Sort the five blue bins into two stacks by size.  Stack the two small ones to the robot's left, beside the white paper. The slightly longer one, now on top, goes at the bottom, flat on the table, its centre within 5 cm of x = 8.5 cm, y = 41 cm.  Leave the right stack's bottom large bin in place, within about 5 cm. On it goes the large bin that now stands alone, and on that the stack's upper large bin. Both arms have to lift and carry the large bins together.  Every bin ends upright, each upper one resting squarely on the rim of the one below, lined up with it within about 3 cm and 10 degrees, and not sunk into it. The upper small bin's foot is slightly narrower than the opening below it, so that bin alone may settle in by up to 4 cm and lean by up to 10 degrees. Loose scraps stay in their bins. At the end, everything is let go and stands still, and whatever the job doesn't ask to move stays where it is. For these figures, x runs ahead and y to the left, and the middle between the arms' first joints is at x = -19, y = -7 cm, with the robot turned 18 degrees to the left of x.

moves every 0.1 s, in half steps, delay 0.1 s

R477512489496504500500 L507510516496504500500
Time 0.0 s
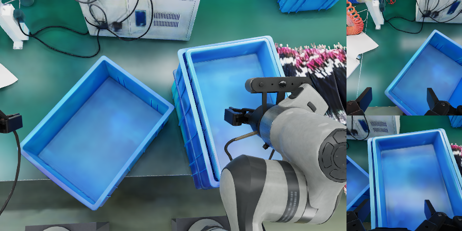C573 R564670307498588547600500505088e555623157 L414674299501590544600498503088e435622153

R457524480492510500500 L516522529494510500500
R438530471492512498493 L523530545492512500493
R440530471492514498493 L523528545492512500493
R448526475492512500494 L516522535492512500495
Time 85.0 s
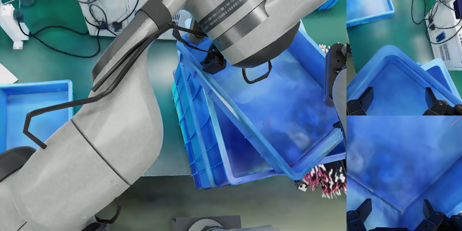C573 R614656304513599498521499598085e575603192 L533655340476595520522485596085e465612246

R515498489 L483500511
R515498489 L483500511
R515498489 L483500511
R515498489 L483500511
R515498489 L483500511
R502498498498498498500 L500500502
R488496505 L518498493502494504500
R482464509 L524468491504494502500
R478432509 L521438489506498500500
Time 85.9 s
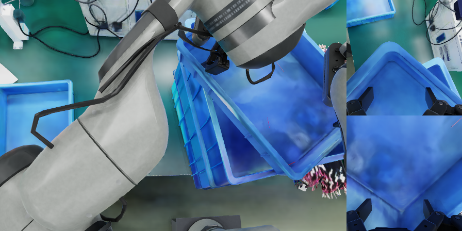C573 R613655305514599498520500598085e575603193 L536654339475594521520484597085e467614247

R485422515500508502500 L507428482504508498500
R487440523500514504500 L504446472500516496500
R490474537498522506493 L506480462494524492493
R488492543500528508493 L503494456489530491493
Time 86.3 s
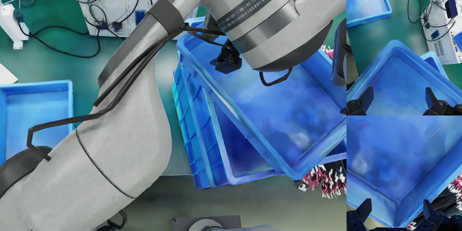C573 R610643309513599497527499596084e573600199 L539642334479595524527483595084e468614245

R491500545500530508488 L501504454487530491488
R491498545502530506494 L503504454488530493494
R491496545502530506488 L505502452486530493489
R491498545502530506493 L503502454486530493494
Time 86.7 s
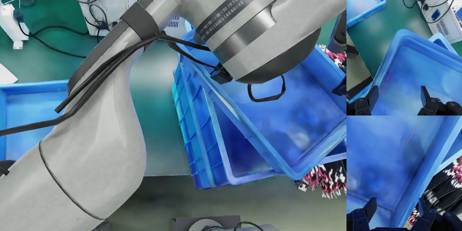C573 R609642318508600496548500588071e569598211 L540642325490598518547489587070e460607239

R493498545504530506488 L501502454486530493489
R493498545504530506494 L503502452486530495494
R491498545504530506488 L503502450486530495488
R491498547504530506494 L501500452484530497493
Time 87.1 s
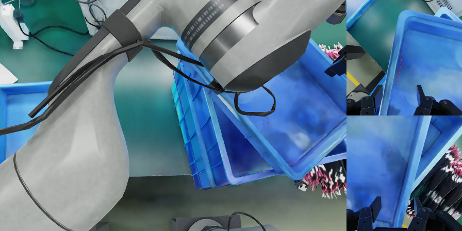C573 R607642328503600498566500575058e566597220 L542642315498600509566495575058e455604236

R492512539504524506490 L500514460486524499491
R495522526502518504494 L500522472490518499500
R497522514502512504500 L501524482494512498500
R496520508 L497520490
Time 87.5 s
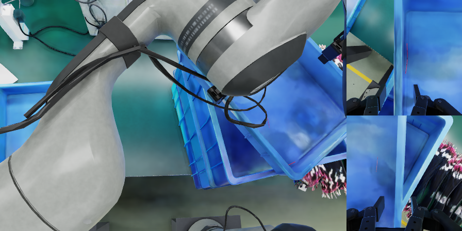C573 R606645335501600499577500564048e565597226 L542645308500600500577500563048e454603235

R498518502 L496518496
R500520498 L498520498
R498516498 L498516498
R498514498 L496512498
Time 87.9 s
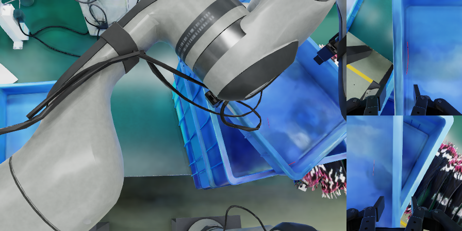C573 R606648336500600500578500563048e565597227 L542649307500600500578500562048e453602234

R498514498 L498514498
R498516498 L498516498
R498510498 L498510498
R500504498 L496504498
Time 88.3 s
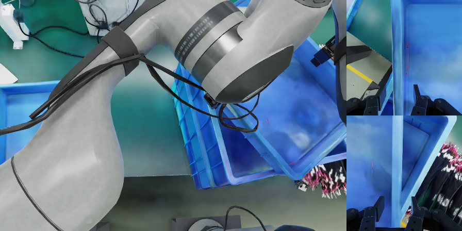C573 R606651336500600500578500563048e565597226 L542651307500600500578500562048e452602233

L496498498
L498500498
hold
hold
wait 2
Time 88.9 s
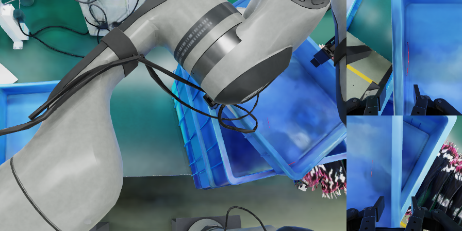C573 R606651336500600500578500562048e565597225 L542651307500600500578500562048e452602233

hold
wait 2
R500500500500500500460 L500500500500500500460
R500500500500500500460 L500500500500500500460
R500500500500500500460 L500500500500500500460
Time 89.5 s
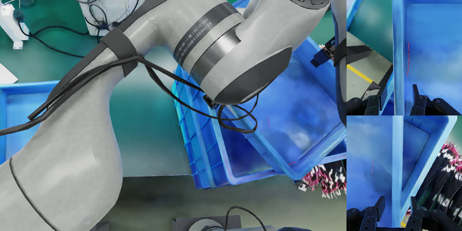C573 R606651335500600500578500562041e565597225 L542651307500600500578500562040e452602233

R500500500500500500463 L500500500500500500466
R500500500500500500472 L500500500500500500476
R500500500500500500482 L498500498500500500486
R500500500500500500486 L498500498500500500486
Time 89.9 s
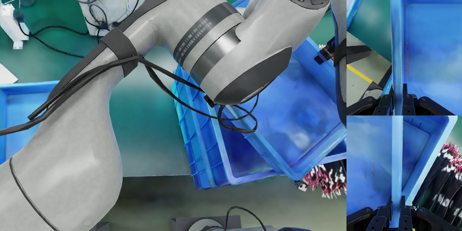C573 R606651335500600500578500562014e565597225 L542651307500600500578500562014e452602233

R500500500500500500486 L498500498500500500486
R500500500500500500486
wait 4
R498472500 L494478500
R494444500 L490456501
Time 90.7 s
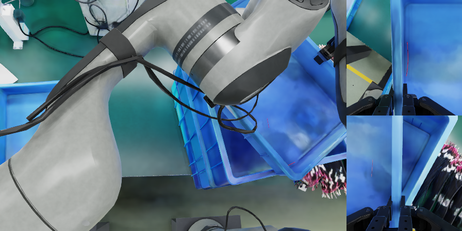C573 R605651335500600500578501562014e565597225 L542651307500600500578500562014e451601232

R468448500500504498490 L462458506500504502490
R446478499500506498490 L437482514500506502490
R442502501500506498490 L435504516
R448498497502506500490 L439500512502506498490
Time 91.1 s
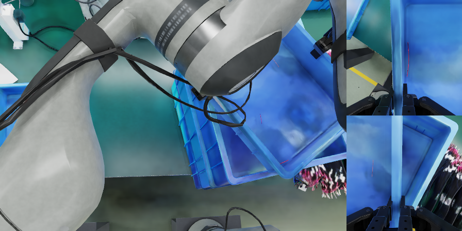C573 R597644335500600499580500560014e564597224 L533645308500600500580501561014e448600231

R448496495500506500490 L439498512502508500490
R440498497500506500490 L431500514500508500490
R440498499500506498490 L431500514500506500490
R442498495500508498490 L433500514500508500490
